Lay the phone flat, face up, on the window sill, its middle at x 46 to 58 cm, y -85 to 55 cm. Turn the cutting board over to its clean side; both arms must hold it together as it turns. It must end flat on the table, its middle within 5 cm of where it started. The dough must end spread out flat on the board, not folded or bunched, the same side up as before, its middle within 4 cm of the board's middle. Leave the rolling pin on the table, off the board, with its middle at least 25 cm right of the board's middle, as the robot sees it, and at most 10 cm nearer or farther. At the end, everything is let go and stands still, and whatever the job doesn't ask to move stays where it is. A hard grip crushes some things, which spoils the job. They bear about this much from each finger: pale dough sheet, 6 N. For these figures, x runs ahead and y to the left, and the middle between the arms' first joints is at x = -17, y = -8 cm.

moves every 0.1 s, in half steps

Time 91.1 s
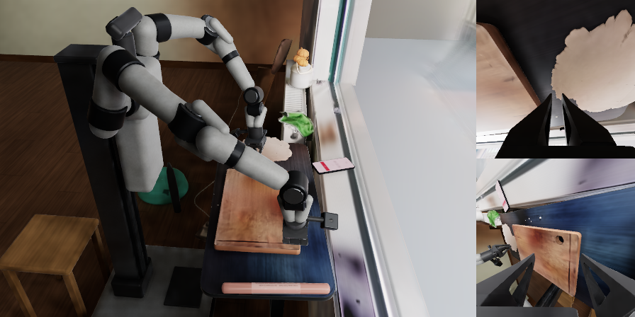C535 R544702456518581556489558419079e474612448 L520720571511599497530500595016e474603601

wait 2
L500512500
L498522498
L498528496
L499522492
L504518496
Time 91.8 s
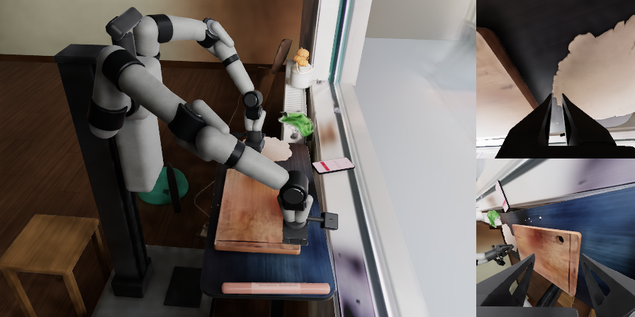C535 R544702456518581556489558419079e474612448 L519725571509600496529501596016e474606600

L506514497
L504514498
L504512496
L504512496
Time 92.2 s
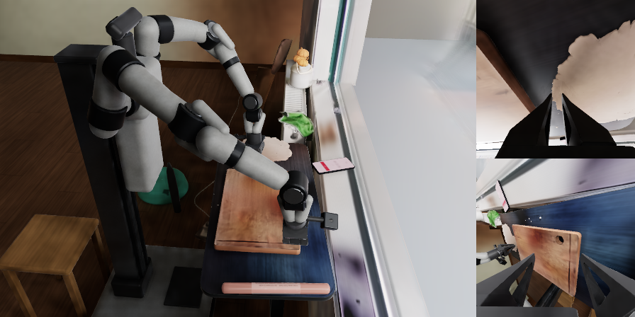C535 R544702456518581556489558419079e474612448 L519727571509600497529500596016e475607600

L504512496
L504508496
L506504495
L506500497
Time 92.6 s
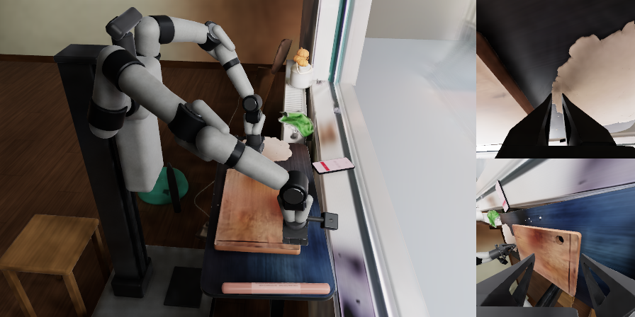C535 R544702456518581556489558419079e474612448 L519728571509600497529500596016e475608600

L506500497
L506500495
L506500495500500498492
L504502498500500498492
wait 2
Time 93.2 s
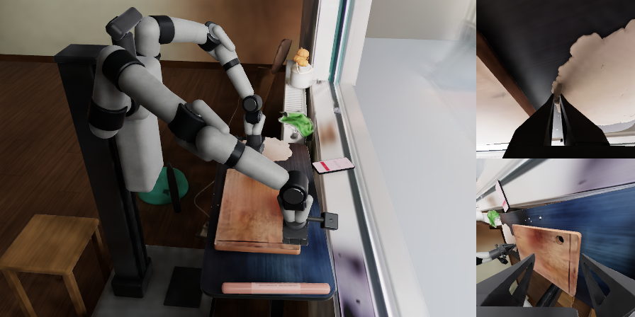C535 R544702456518581556489558419079e474612448 L519728571510599497530500596009e475608600

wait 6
L500484498
L500470498
L499440472
L499420448
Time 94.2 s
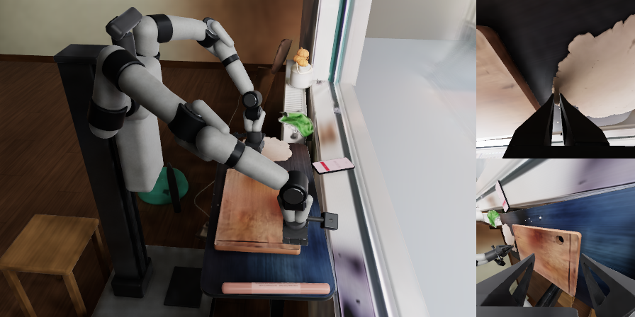C535 R544702456518581556489558419079e474612448 L519722568510599498529499596009e474605600

L495440428496500502500
L498468424
L492486426496500502500
L490492421494500503500
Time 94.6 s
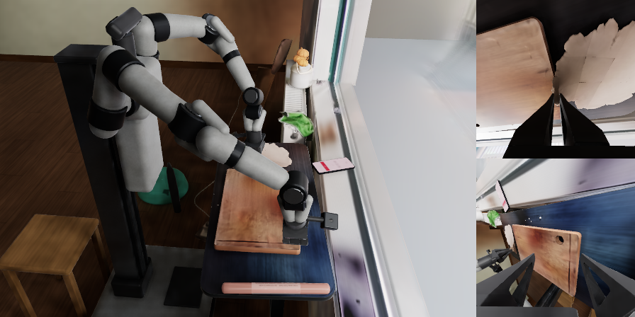C535 R544702456518581556489558419079e474612448 L518716555509600496529501596009e476602597

L496496418492500501500
L494498418492500501500
L487502417494500505500
L489500417494500505500
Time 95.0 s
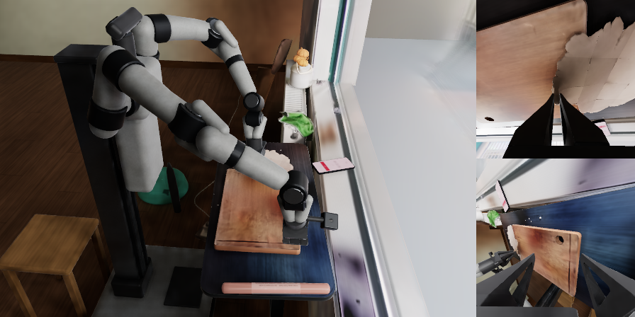C535 R544702456518581556489558419079e474612448 L518716540509599493528505596009e480604593

L491500416492500503500
L492502420492500503500
L490504421492500503500
L490504421492500503500
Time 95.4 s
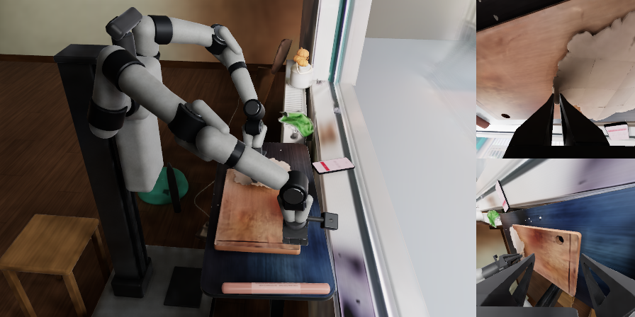C535 R544702456518581556489558419079e474612448 L517716525508599488528509595009e484608588

L490504421492500503500
L492506420490498503500
L492506420488498505500
L490506421490500505500
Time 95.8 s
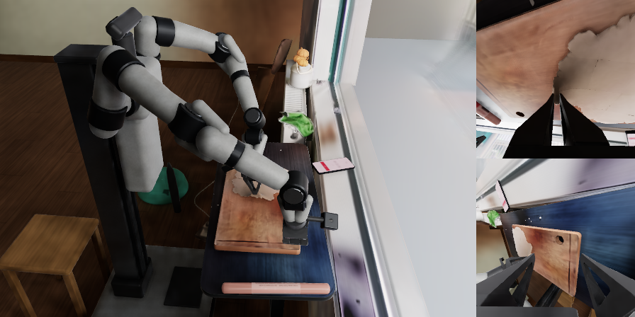C535 R544702456518581556489558419079e474612448 L516718510506598483527515595009e487614581

L490506419490500505500
L487506417488500503500
L488506421488498503500
L488508423490498505500
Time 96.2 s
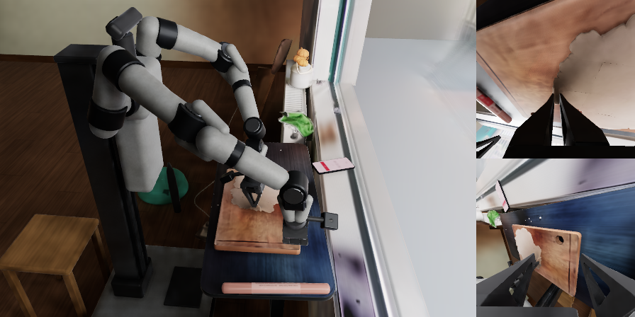C535 R544702456518581556489558419079e474612448 L515719495505597476526522594009e490620574

L490506423490498505500
L488506419488500505500
L486506419488500505500
L488506421490500505500
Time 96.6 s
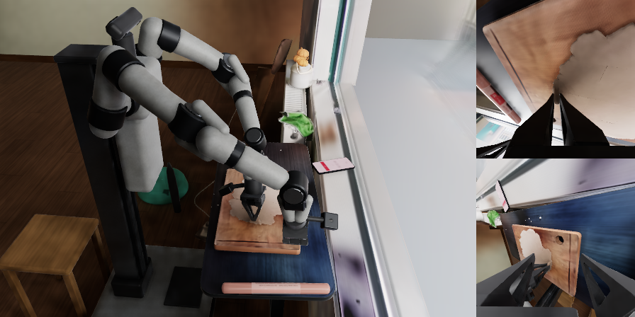C535 R544702456518581556489558419079e474612448 L514721480503595470524528593009e491626567

L491502449494500503500
L494498479
L498498498500500500522
L500498502500500500522
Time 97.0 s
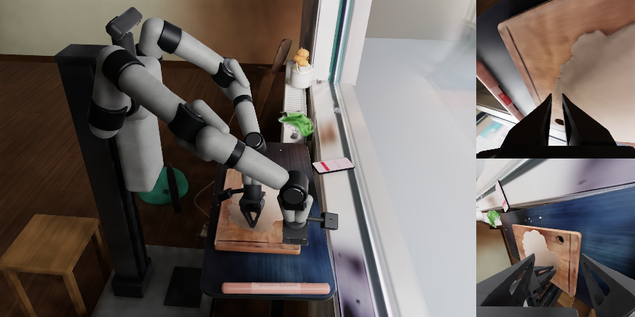C535 R544702456518581556489558419079e474612448 L513721475502595468524531592023e491628563

L500500502500500500514
hold
hold
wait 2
L499466512
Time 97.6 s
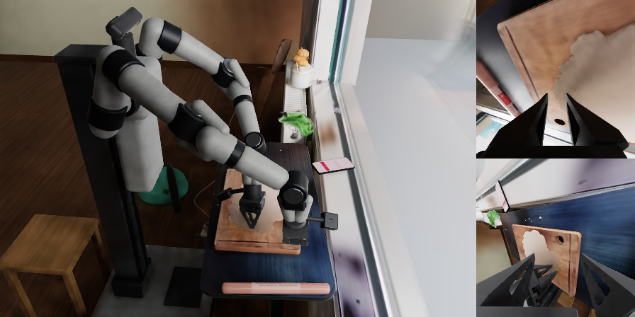C535 R544702456518581556489558419079e474612448 L512720476502595468524531592030e491626565

L497434526
L504418540500500498513
L509420549502498498513
L503424552502498500518
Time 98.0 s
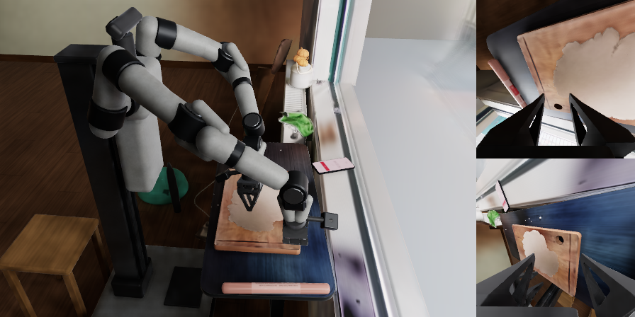C535 R544702456518581556489558419079e474612448 L511706483502595467525531592044e490616573

L501422550500498500512
L503452532500498498507
L506484516
hold
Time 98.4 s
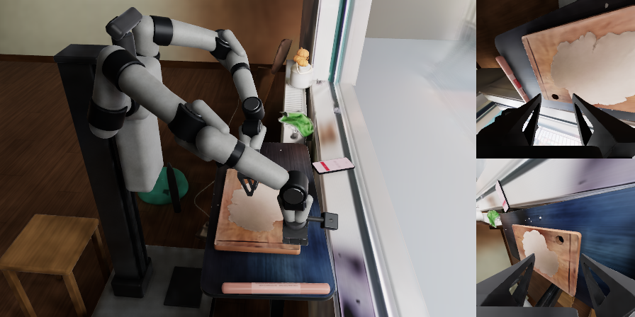C535 R544702456518581556489558419079e474612448 L512697488503594467524531592053e488609579

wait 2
L501508514e498498504
L508524556502496500500e489494527
L510544614500494502500e474490559
L505558666500490504500e456484583
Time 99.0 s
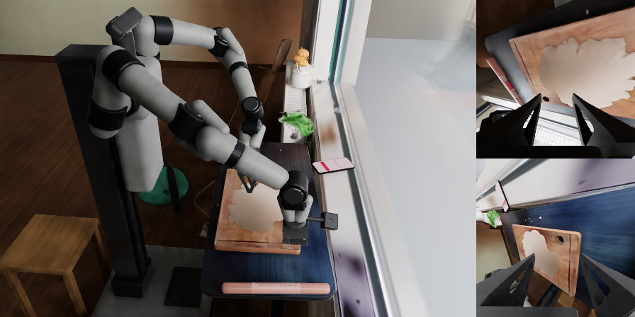C535 R544702456518581556489558419079e474612448 L512703502503594467522532592053e484608586

L488558696501488506500e439476595
L460548699499488508500e427472596
L440534685495486511500e420470587
L430520660493486513500e423472572
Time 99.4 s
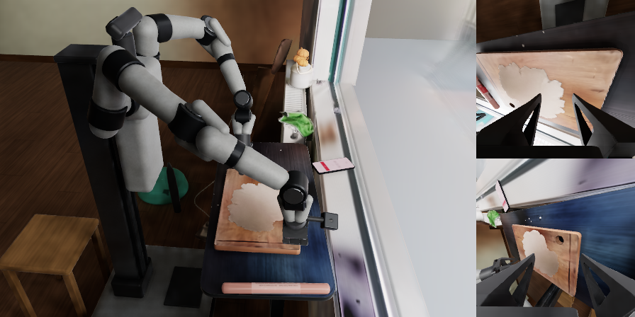C535 R544702456518581556489558419079e474612448 L503713539499594466512534593053e472603603

L436510619493488511500e435476553
L459500569495492507500e457484531
L482496524e481492512
L498494500
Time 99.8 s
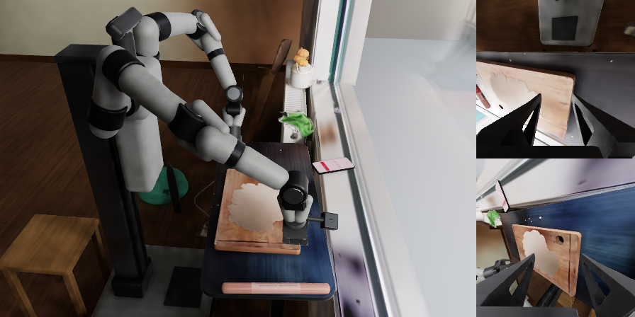C535 R544702456518581556489558419079e474612448 L495715553497593464505536593053e464601609

L500496496
hold
hold
hold
hold
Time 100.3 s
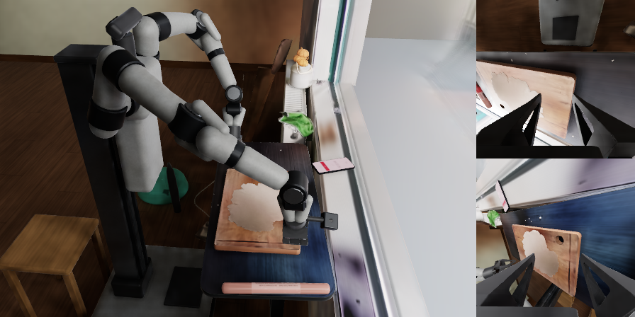C535 R544702456518581556489558419079e474612448 L495714552497593463506537593053e464601609

hold
L500516498500502500535
L500528498500500500535
L498534496500500500522
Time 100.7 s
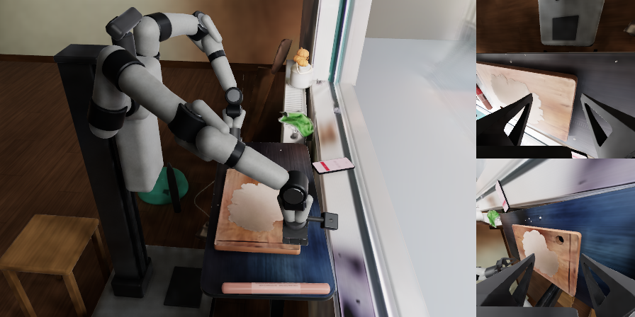C535 R544702456518581556489558419079e474612448 L495717552496593463507537593085e465602609

L500528500
L502524498
L502520498
L502516496
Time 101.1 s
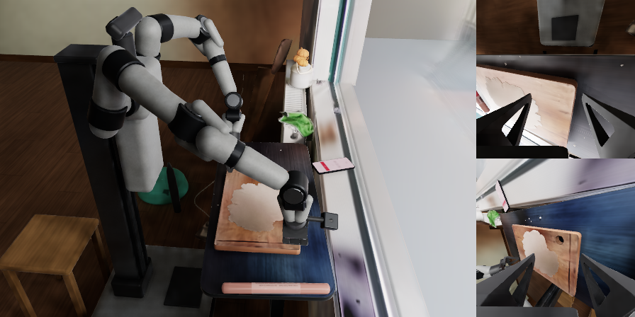C535 R544702456518581556489558419079e474612448 L494721551496593463507537593087e467605608

L504512498
L506512497
L506514497
L502514498
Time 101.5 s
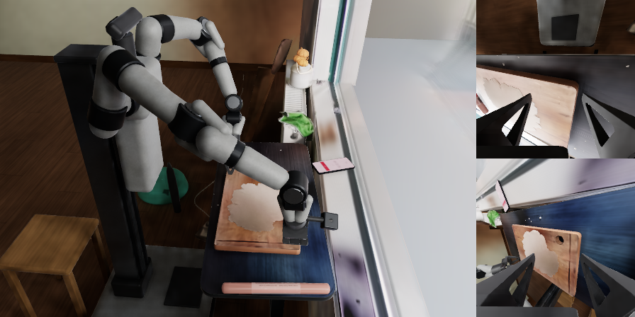C535 R544702456518581556489558419079e474612448 L494722550496593463507537593087e468606608

L502510500
L502506500
L504504502
L504504500
L502504500
L502504502
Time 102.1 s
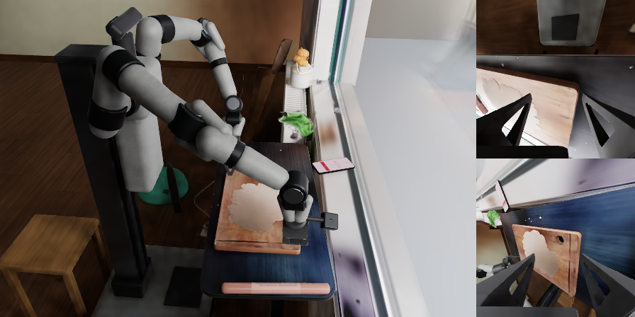C535 R544702456518581556489558419079e474612448 L494723550496593463507537593087e468607607

hold
hold
hold
L501500488
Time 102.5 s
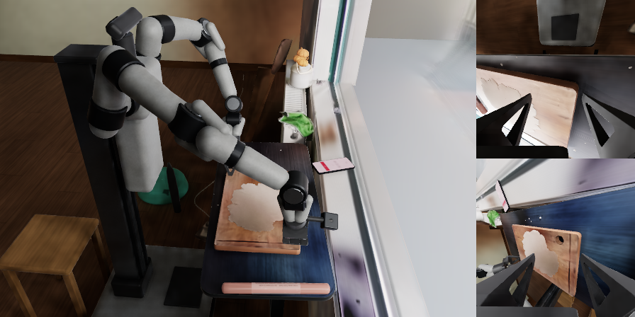C535 R544702456518581556489558419079e474612448 L495724550497593463507537593087e468607607

L500502476
L505498467
L507494467
L509492467
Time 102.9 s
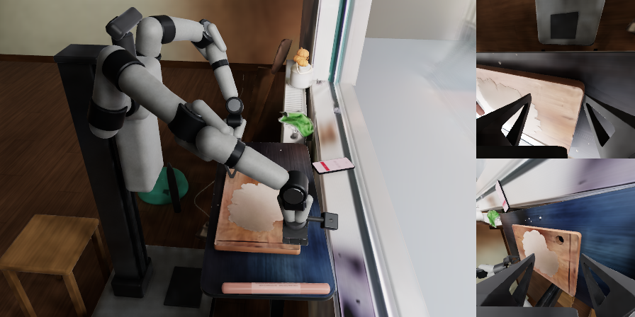C535 R544702456518581556489558419079e474612448 L496724548497594466506534594088e470608606

L510490461
L513488454494500499500
L515484450492502499500
L516482442490502499500e515506486
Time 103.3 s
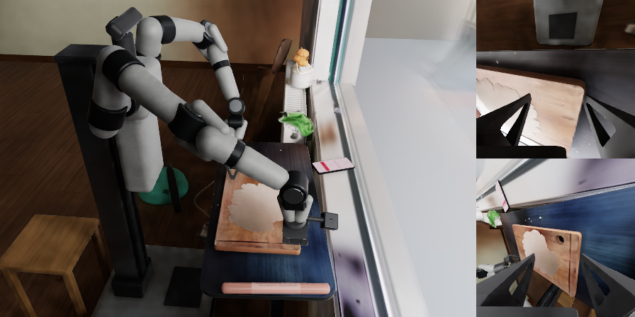C535 R544702456518581556489558419079e474612448 L497725547496595468506532594089e471609605

L518482438490502499500
L516484440490502499500
L515490448492500499500
L513494452494500499500
